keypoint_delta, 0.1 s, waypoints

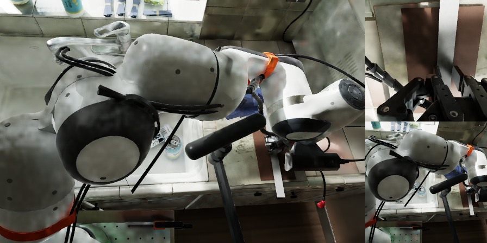R 373 703 248, 2 100 1, -100 2 0, 24. Camera 740, 10 90 42, 99 -11 0

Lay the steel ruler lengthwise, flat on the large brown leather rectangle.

R507504501478501497525500497
